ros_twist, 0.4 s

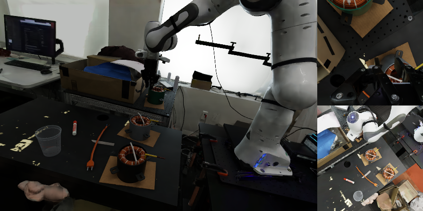R 541 -295 255, -7 -4 -100, -81 58 3, 34. Camera 406 577 572, 6 -90 -44, -98 -14 16

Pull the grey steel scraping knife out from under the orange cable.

twist: {linear: {x: 0.063, y: 0.161, z: -0.008}, angular: {x: 0.07, y: -0.08, z: 0.96}}
gripper: {position: 0.034}
